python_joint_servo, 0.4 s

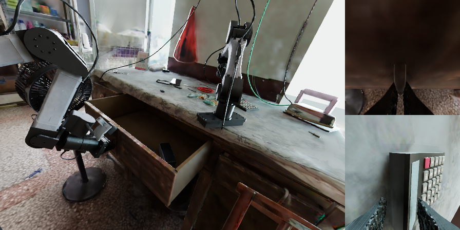R joints -33 134 100 -81 33 53, 241 -662 286, -60 -26 -76, -76 -10 64, 39. L joints -79 162 45 82 -16 -10, 125 14 76, 42 -71 -56, -86 -51 0, 9. Camera -391 -21 498, 82 -35 -44, -32 -94 15
right.servo_j([-0.572, 2.342, 1.741, -1.413, 0.571, 0.931])
right.gripper.move(0.039)
left.servo_j([-1.371, 2.831, 0.781, 1.432, -0.285, -0.181])
left.gripper.move(0.009)

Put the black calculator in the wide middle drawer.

right.servo_j([-0.588, 2.360, 1.713, -1.386, 0.587, 0.917])
right.gripper.move(0.040)
left.gripper.move(0.000)
